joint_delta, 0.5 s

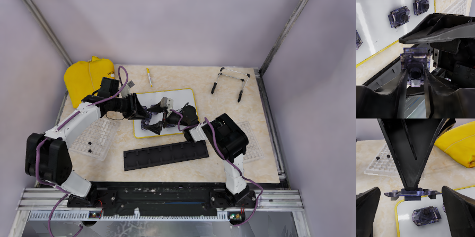R joints 34 119 52 76 -51 7, 327 75 148, 9 99 10, 100 -9 -1, 86. L joints -15 95 70 -29 38 -32, 334 87 161, 27 -72 -64, -5 -67 74, 22. Camera -82 -48 931, 46 -2 -89, 0 -100 2

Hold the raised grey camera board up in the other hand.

R500499496507497499501 L500501500491503501478
